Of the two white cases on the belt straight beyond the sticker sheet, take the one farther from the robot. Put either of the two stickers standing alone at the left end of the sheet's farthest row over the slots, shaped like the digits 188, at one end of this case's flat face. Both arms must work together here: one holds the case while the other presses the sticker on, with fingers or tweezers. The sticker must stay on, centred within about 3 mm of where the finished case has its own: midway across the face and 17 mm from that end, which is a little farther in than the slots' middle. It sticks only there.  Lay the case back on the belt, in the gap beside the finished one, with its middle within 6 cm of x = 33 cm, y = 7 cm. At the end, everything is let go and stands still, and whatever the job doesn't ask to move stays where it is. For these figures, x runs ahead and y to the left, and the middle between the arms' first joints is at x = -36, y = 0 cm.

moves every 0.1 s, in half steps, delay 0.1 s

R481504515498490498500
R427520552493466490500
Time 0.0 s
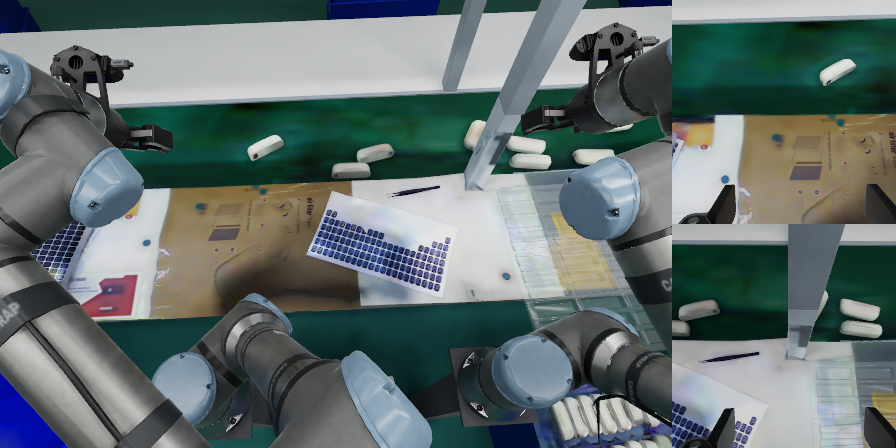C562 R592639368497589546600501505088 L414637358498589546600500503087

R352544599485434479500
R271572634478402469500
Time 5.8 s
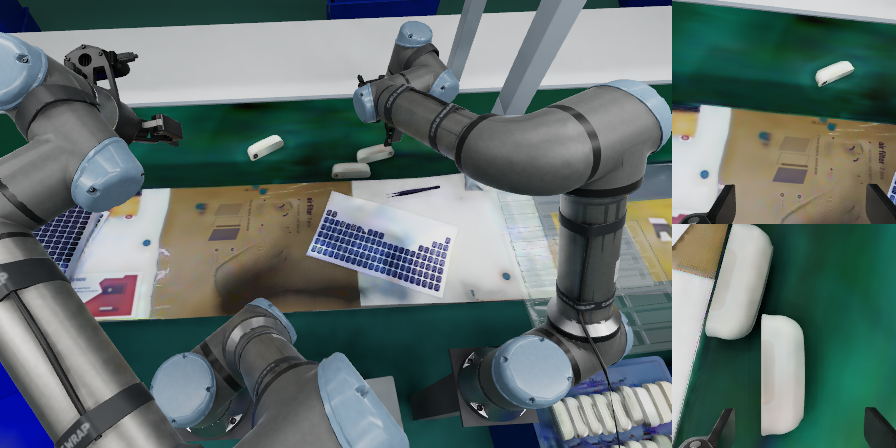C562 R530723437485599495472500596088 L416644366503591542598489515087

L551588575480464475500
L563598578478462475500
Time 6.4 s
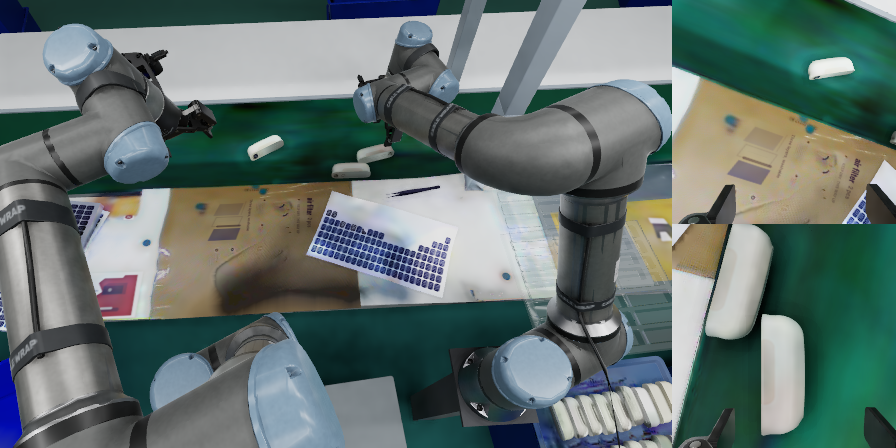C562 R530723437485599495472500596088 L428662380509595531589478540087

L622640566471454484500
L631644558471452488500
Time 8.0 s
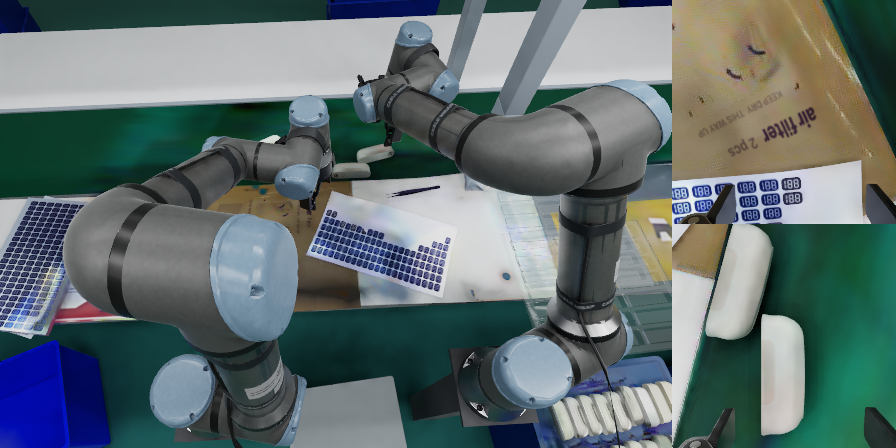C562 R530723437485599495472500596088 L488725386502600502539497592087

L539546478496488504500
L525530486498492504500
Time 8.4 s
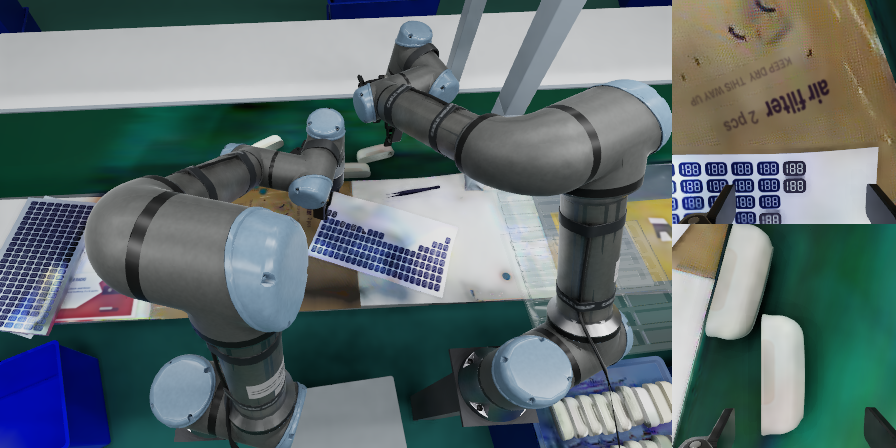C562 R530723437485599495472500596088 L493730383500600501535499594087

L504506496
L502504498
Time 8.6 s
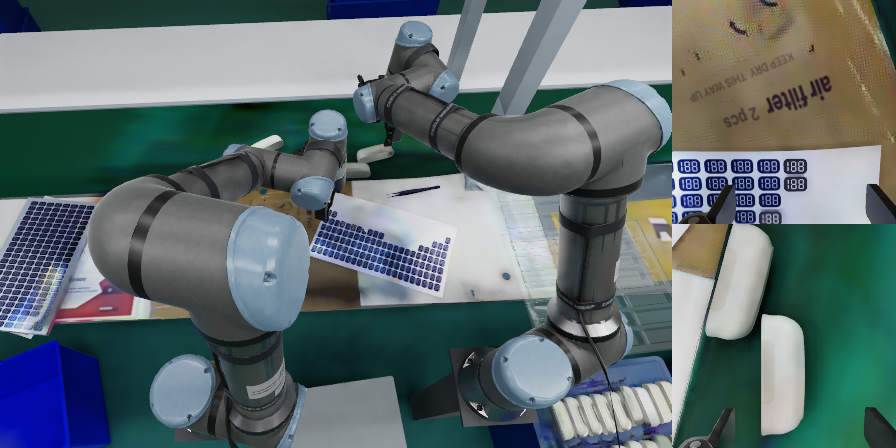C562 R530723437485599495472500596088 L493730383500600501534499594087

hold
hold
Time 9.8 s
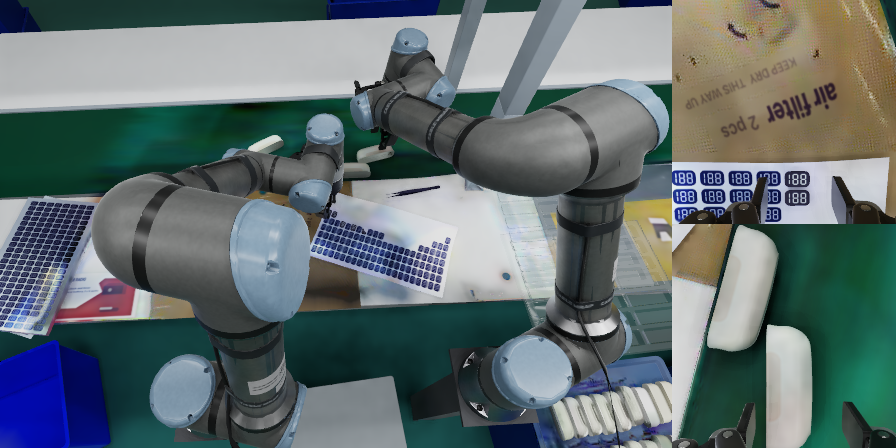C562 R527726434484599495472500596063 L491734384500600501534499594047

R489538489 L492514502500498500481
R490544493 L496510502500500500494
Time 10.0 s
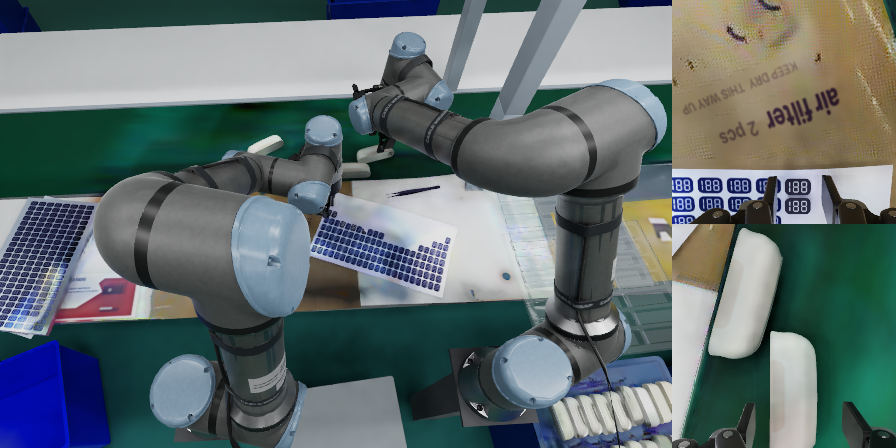C562 R526728433484599496472500596063 L490735384500600501533499594028

R492552494 L498508502
R492554496 L498508502
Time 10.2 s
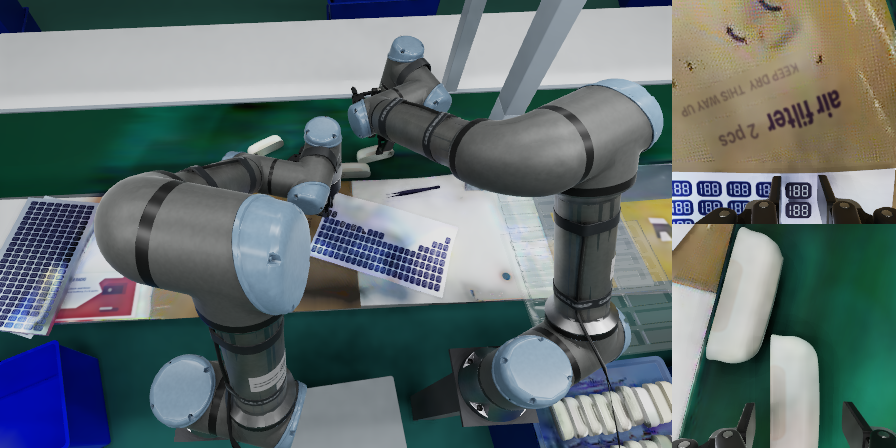C562 R526730433484599496472500596063 L490736384500600501533499594028

R492554496 L498508502
R494546496 L498506502
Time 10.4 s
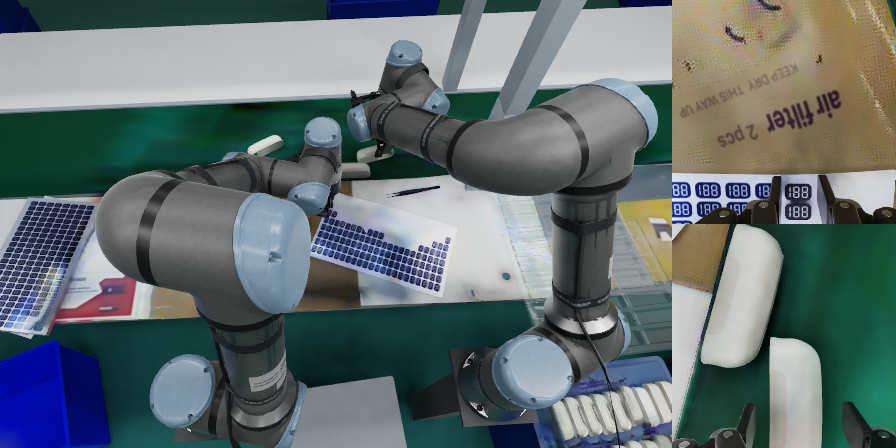C562 R525733433484599496472500596063 L490736384500600501533499594028

R496538496 L498506500
R498530496 L498506500
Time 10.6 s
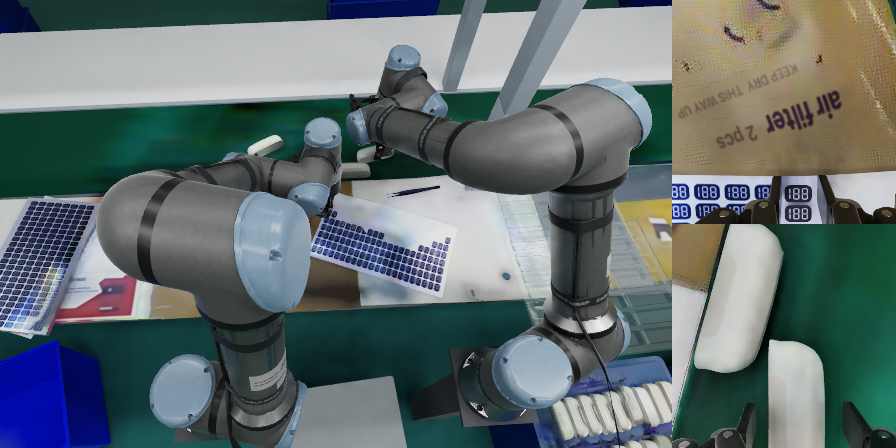C562 R525736433484599496472500596063 L490737384500600501533499594028

R500522498 L498506500
R500518498 L498506502
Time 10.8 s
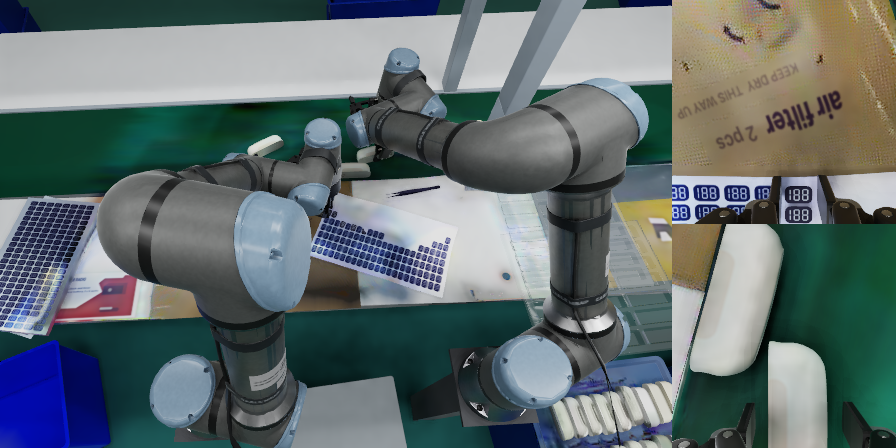C562 R525737433484599496472500596063 L490737384500600501534499594028

R500512498 L498504502
R500510498 L500504502
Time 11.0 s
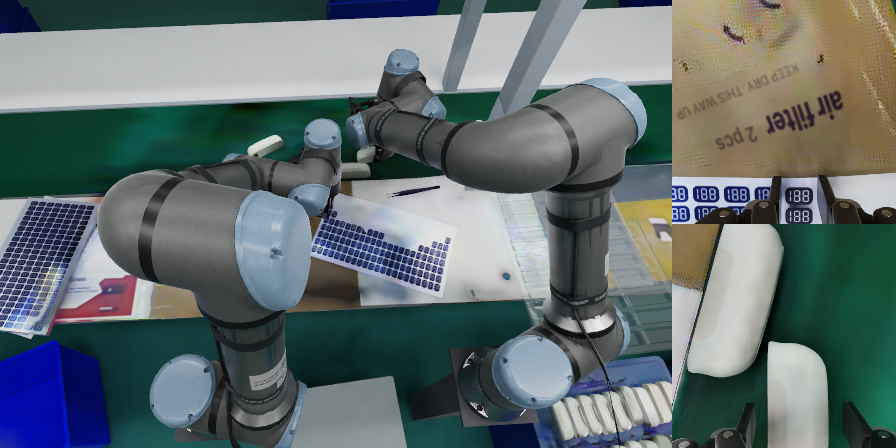C562 R524738433484599496472500596063 L490737384500600501534499594028

R500508498
R500508498
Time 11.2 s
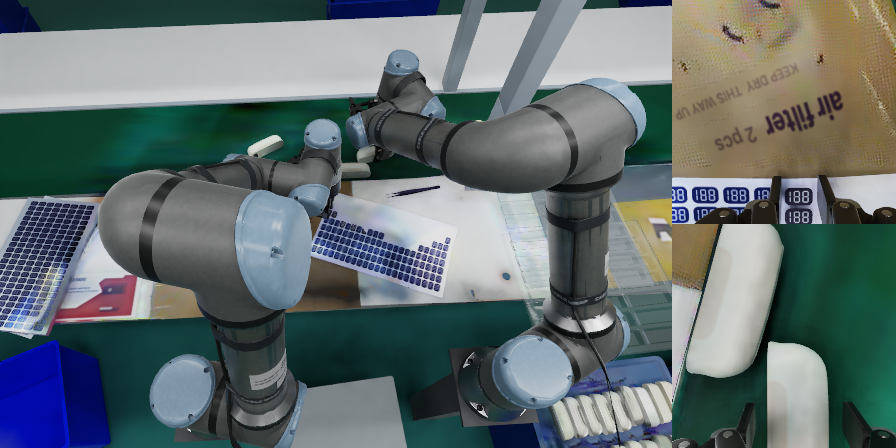C562 R524738433484599496472500596063 L490738384500600501534499594028

R502506498500500500460 L500500500500500500472
R502504498500500500460 L498500500500500500472
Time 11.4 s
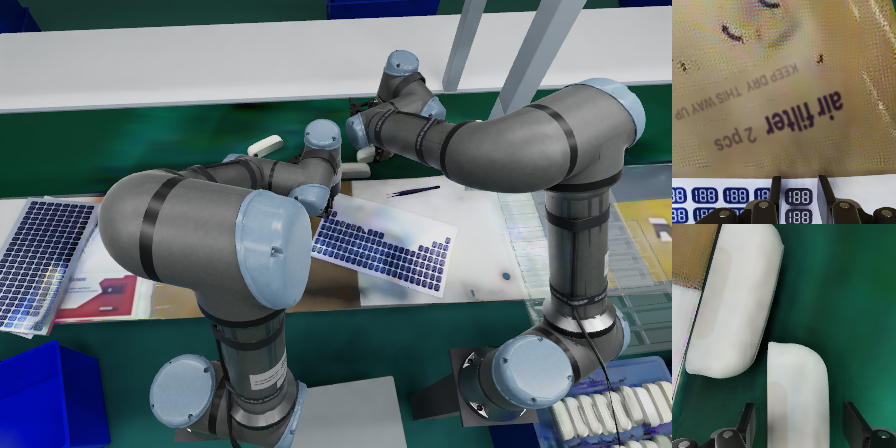C562 R524738432484599495472500596063 L490738384500600501534499594028

R502502498500500500460 L498500500500500500472
hold
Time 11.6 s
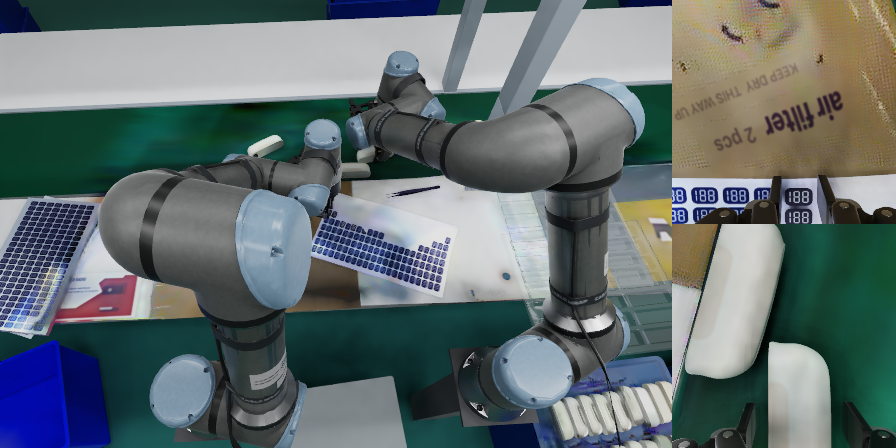C562 R525739432484599495472500596051 L490738384500600501534499594018

R500500500500500500460 L498496496498500500482
R500498500500500500461 L498496496498500500482
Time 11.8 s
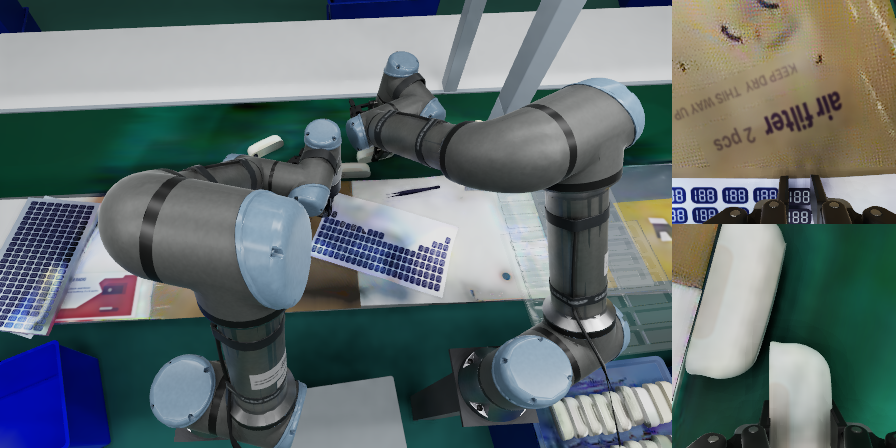C562 R525739432484599495472500596039 L490738384500600501534499594018

R500498500500500500461 L498496496500500500482
R500498500500500500461 L498496498
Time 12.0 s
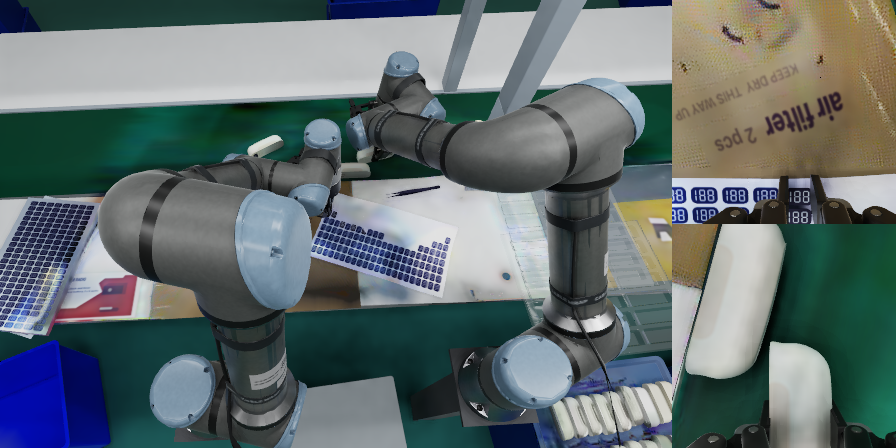C562 R525739432484599495472500596039 L490737384500600500534500594018

L500496498
hold
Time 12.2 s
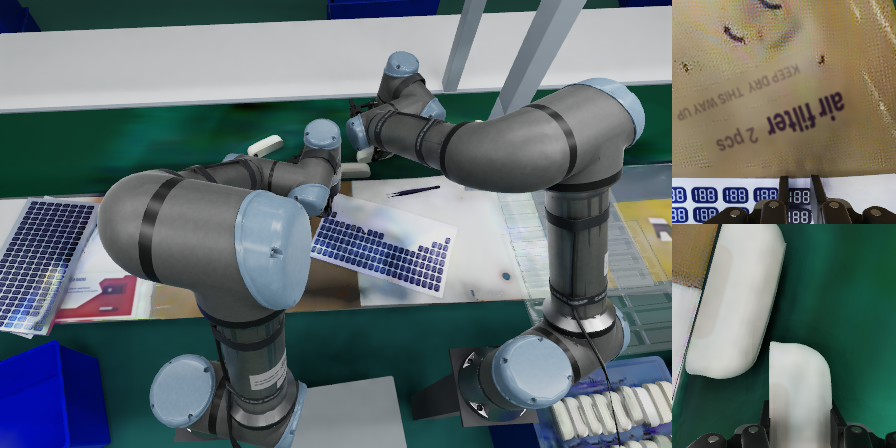C562 R525739432484599495472500596039 L490737383500600501534499594018

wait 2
R500488500 L500492500
R500476500 L500488502
R500464502 L500486502
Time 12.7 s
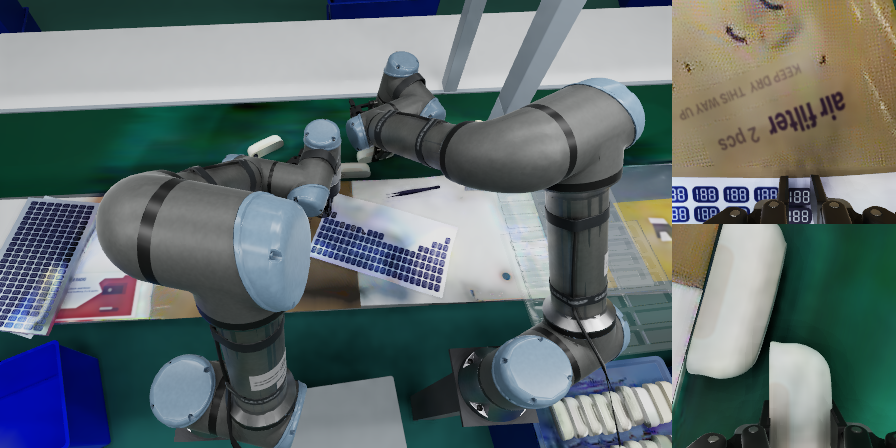C562 R525739432485599495472501596039 L490737383500600501534499594018

R498452504 L500484500
R498446504 L500482502
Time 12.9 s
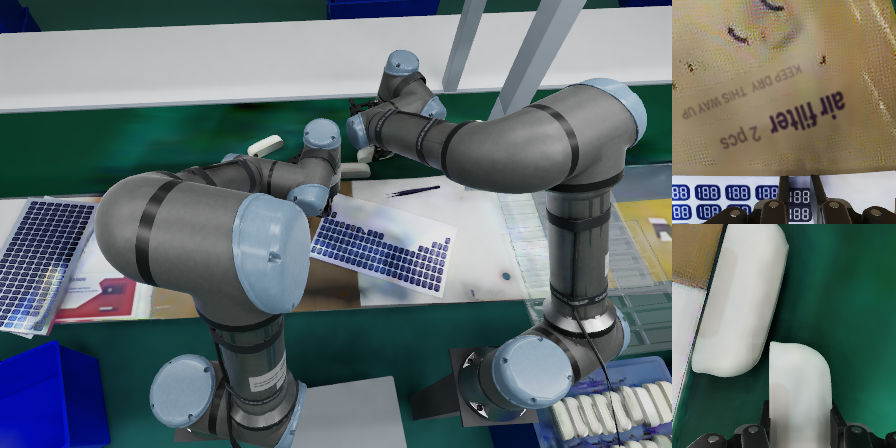C562 R525736432485599495472501596039 L490736383500600501534499594018

R498446504 L500482502
R498452504 L500484502
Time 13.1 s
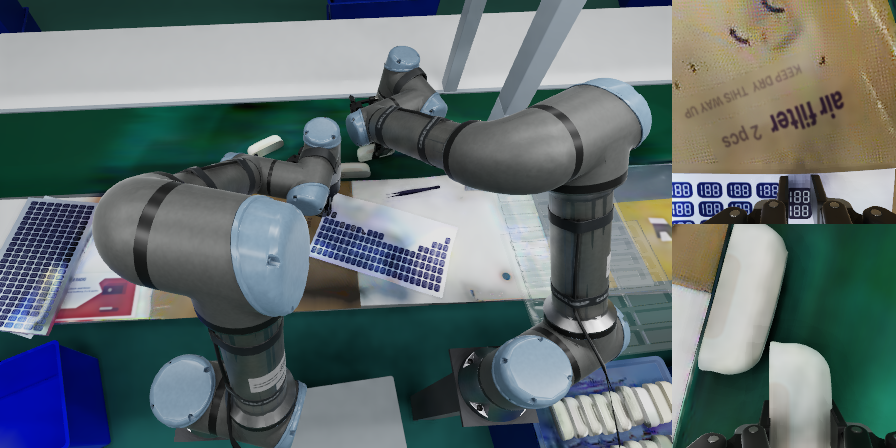C562 R525734432485599495472501596039 L490735383500600501534499594018

R498456504502510500490 L496478502
R498460504502520500490 L492470502
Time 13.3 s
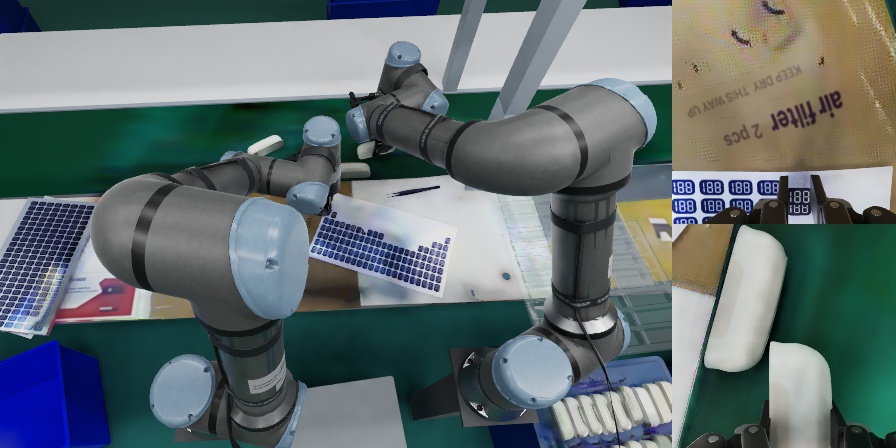C562 R525731432485599495472501596039 L490734383500600501534499594018

R498462504502526500490 L488466501
R498462502502532500490 L486460503
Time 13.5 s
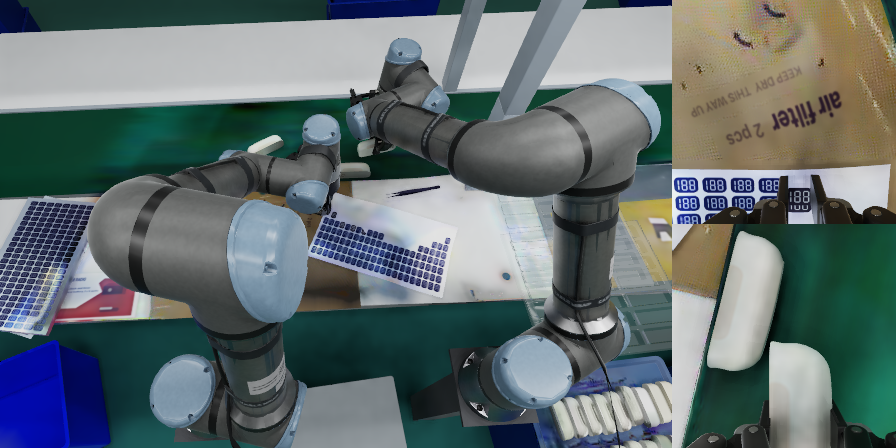C562 R525729432485599496477500597039 L489732383500600501534499594018

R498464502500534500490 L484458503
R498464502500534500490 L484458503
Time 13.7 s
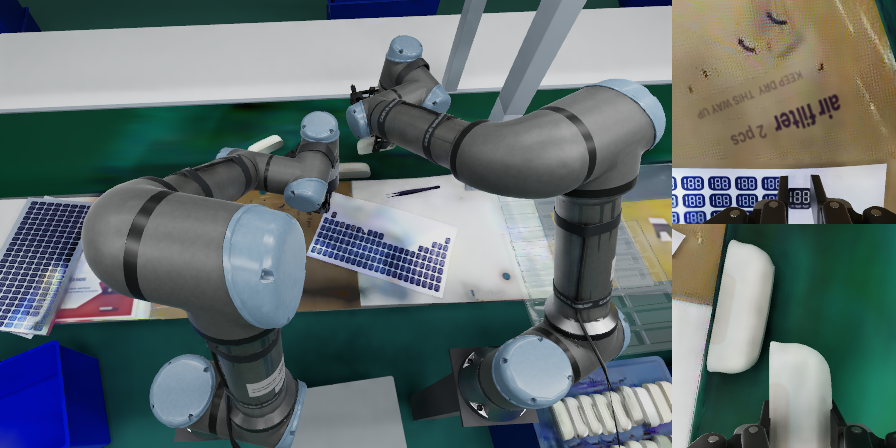C562 R525727432485599497483500599037 L488730383500600501534499594018

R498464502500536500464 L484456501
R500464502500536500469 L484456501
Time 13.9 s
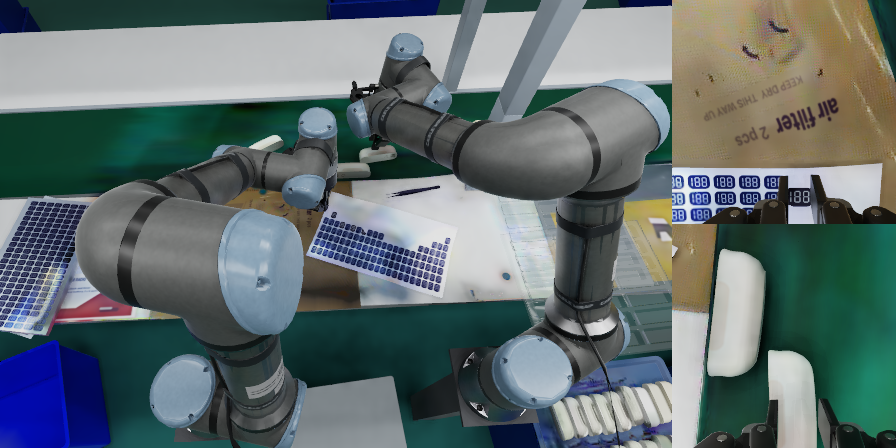C562 R525725432484599498491501600026 L487727383500600501534499594018

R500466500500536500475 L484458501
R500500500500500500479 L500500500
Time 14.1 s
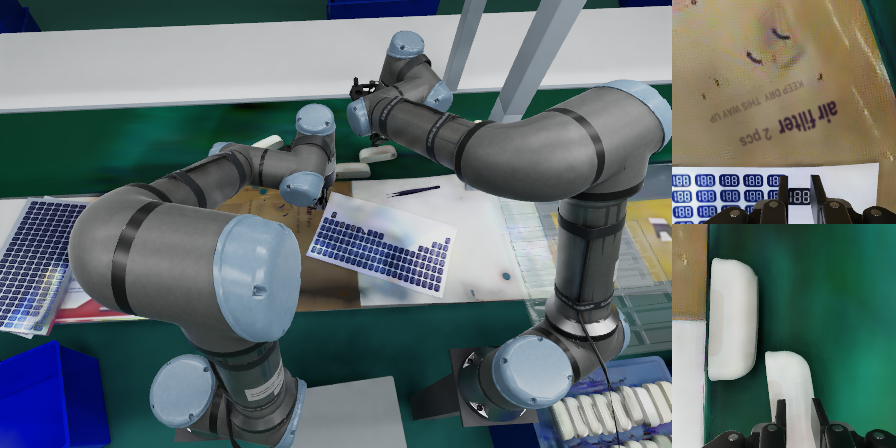C562 R525723432484599499498501600009 L487725383500600501534499594018

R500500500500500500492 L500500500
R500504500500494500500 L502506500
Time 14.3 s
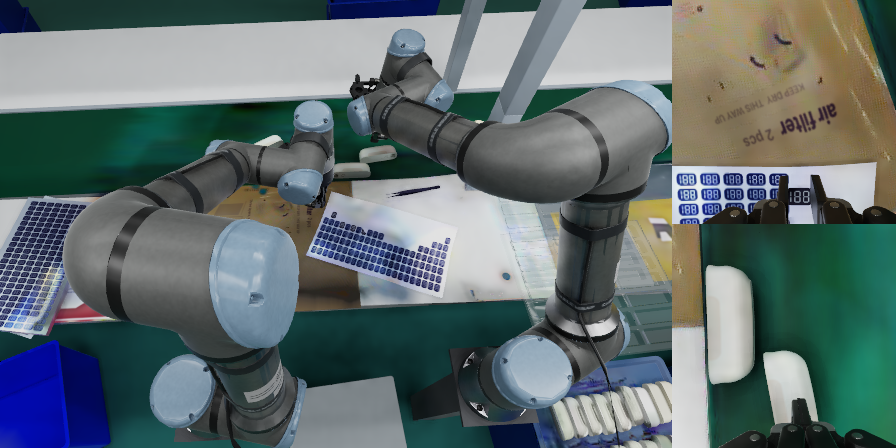C562 R525722432484599499500501600000 L486724383500600501534499594018

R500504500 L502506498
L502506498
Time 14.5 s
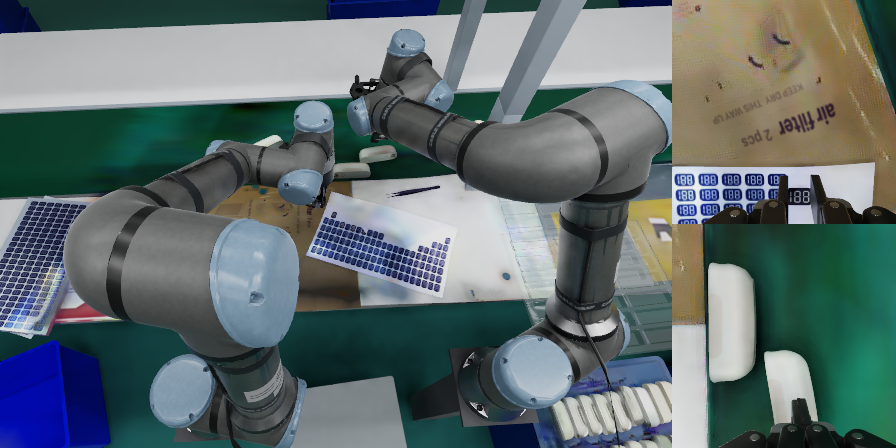C562 R525723432485599499498501600000 L486724383500600501534499594018

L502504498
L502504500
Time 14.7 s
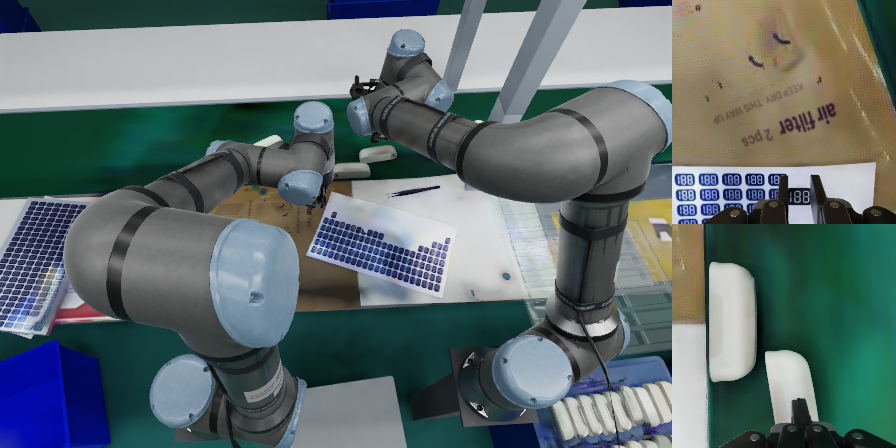C562 R525723432485599499498501600000 L486724383500600501534499594018

R502508502500494500540
R504516500500488500540
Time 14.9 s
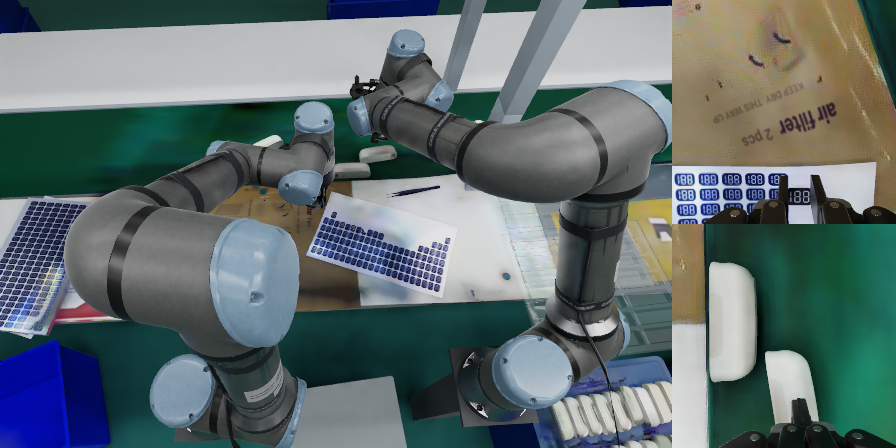C562 R525723432485599499498501600000 L487725383500600501534499594018

R506522500502482500540
R508526500502478502540
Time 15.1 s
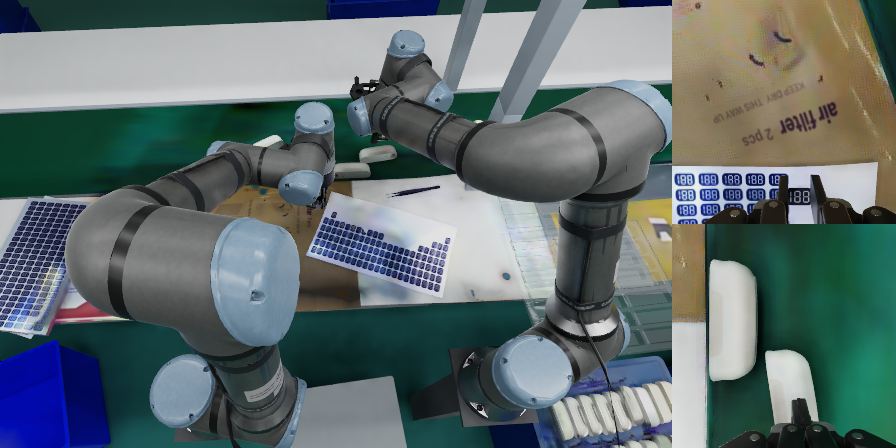C562 R525724432485599498495501600013 L487725383500600501534499594018

R510528499502476502540
R510532497500476502536
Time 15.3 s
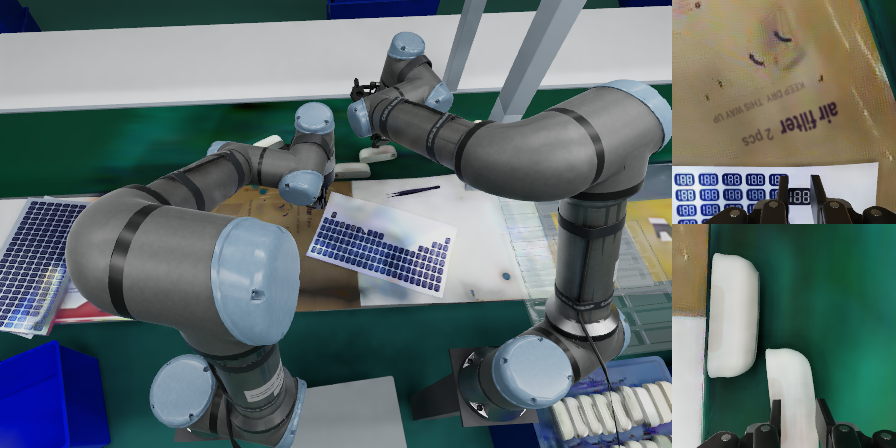C562 R525725432484599498491500600041 L487725383500600501534499594018

R508536498500482500523
R506542498500488500523
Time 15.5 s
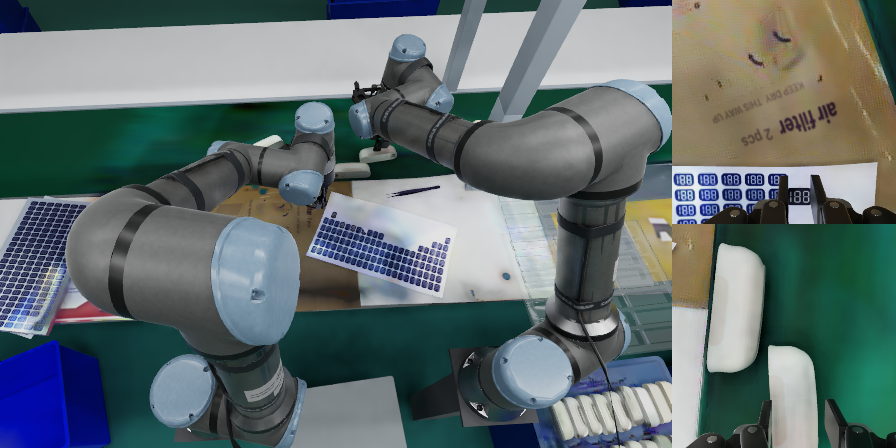C562 R526727432484599498486500599050 L487725383500600501534499594018

R504546498500492500513
R502548498
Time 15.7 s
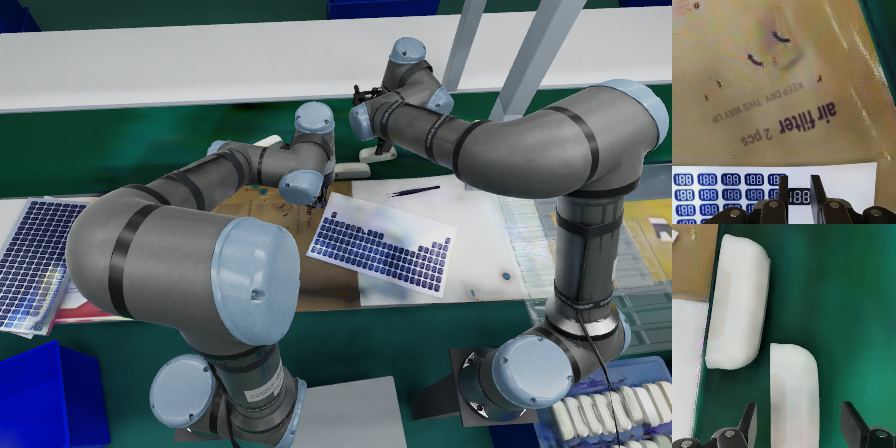C562 R526730432484599497483500599063 L487725383500600501534499594018

R502550498
R502550500
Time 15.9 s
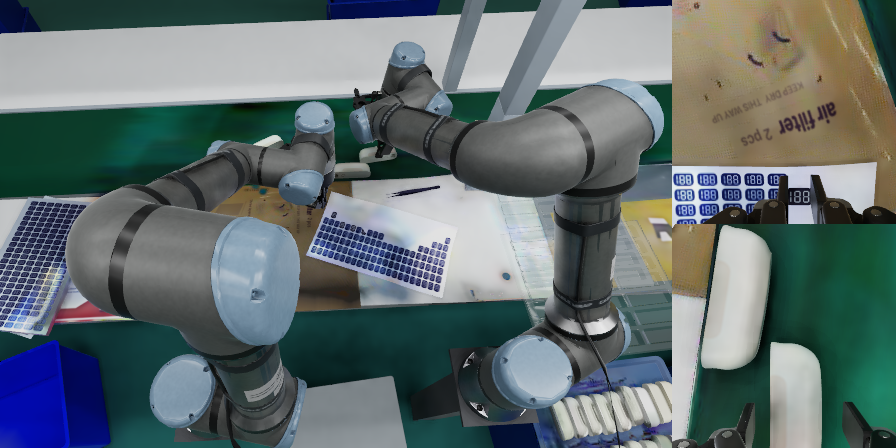C562 R526733432484599497482500598063 L487725383500600501534499594018

R500542500
R500534500
